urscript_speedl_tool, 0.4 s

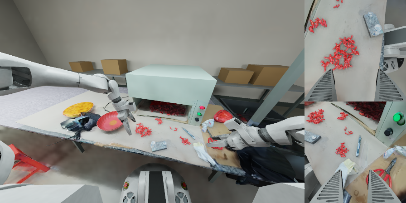R 383 496 346, -33 82 46, 81 0 58, 72. L -151 496 468, 29 96 -2, -6 0 -100, 119. Base. Camera 594, 0 50 87, 100 0 0

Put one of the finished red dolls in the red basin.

speedl(in_tool([0.000, 0.000, 0.000, 0.00, 0.00, 0.00]), a=5) # right
rq_move(103) # right
speedl(in_tool([0.000, 0.000, 0.000, 0.00, 0.00, 0.00]), a=5) # left
rq_move(3) # left
set_base([0.048, -0.005, -0.005])
